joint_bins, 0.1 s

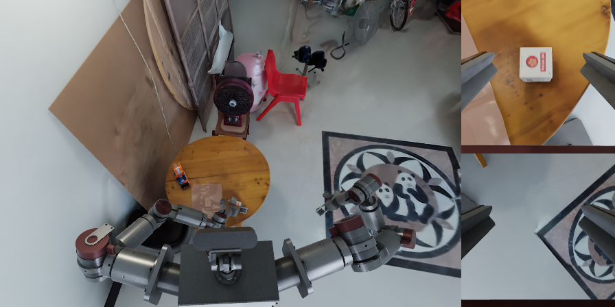R joints 110 -40 -67 -124 64 129 -6, 310 -476 251, 31 1 -95, 61 -77 19, 82. L joints 23 107 25 -59 -38 57 -98, 406 -46 81, 52 -22 -82, -40 -91 -1, 82. Camera -197 -25 1500, 55 0 -83, -4 -100 -2

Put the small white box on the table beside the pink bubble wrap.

128 128 128 128 128 128 128 252 126 127 126 122 128 132 128 255
